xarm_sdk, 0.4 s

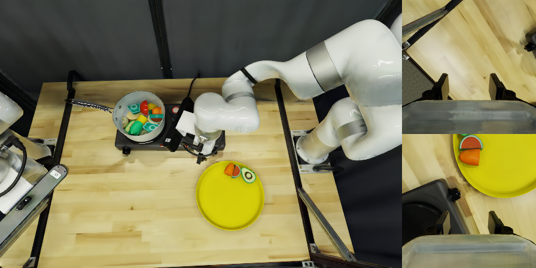R -24 -117 129, 0 1 -100, -92 40 0, 61. L -171 308 285, 0 0 -100, 80 -60 0, 59. Camera -299 -82 886, 40 -2 -91, -4 -100 1
right.set_servo_cartesian([-24.4, -117.3, 129.4, 179.8, 0.3, -113.7])
right.set_gripper_position(581)
left.set_servo_cartesian([-171.1, 307.9, 285.2, 179.9, 0.0, 53.0])
left.set_gripper_position(564)

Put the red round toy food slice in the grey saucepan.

right.set_servo_cartesian([-56.3, -181.3, 85.3, 180.0, -0.2, -120.6])
right.set_gripper_position(585)
left.set_servo_cartesian([-171.1, 307.8, 285.1, 179.8, 0.0, 53.1])
left.set_gripper_position(571)
